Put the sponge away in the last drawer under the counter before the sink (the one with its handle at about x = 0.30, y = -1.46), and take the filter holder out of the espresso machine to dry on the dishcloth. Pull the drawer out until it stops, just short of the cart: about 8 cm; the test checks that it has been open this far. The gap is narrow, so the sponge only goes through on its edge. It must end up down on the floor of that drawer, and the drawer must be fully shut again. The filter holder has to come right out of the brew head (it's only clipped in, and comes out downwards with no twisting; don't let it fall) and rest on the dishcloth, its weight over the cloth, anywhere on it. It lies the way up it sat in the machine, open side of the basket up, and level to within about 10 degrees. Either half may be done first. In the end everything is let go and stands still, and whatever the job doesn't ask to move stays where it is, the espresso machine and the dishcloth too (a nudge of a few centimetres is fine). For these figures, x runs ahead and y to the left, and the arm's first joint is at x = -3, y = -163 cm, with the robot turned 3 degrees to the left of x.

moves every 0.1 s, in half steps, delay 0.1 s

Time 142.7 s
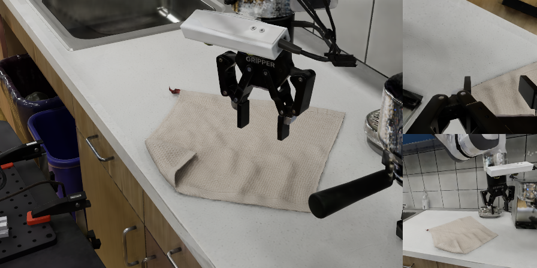C532 R524620440504600497424506565062e414511474

R591438377536538474500e570530490
R589438377532534472500e570532481
R581446397526528472500
R574454416523522475500
R568466446516514480500
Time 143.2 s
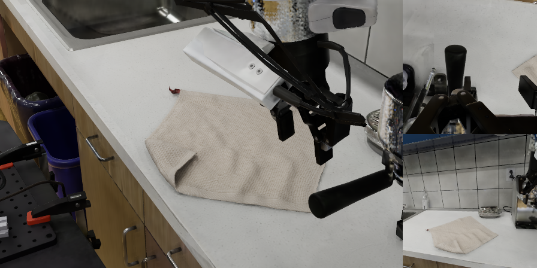C532 R533609415520597513442501581062e422514470

R563474466514510483500
R553484490508504488500
R545490507505500491500
R539492517503496491500
R537492522501496493500
